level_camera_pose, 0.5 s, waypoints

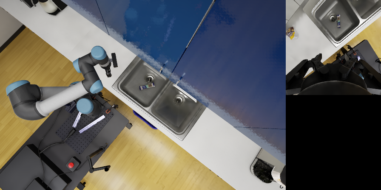R -246 1107 386, 0 100 1, 19 1 -98, 85. Camera 1480, 0 98 17, 100 0 0
R438777346500600501519501402085

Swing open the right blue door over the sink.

R452775344526597500521494403045
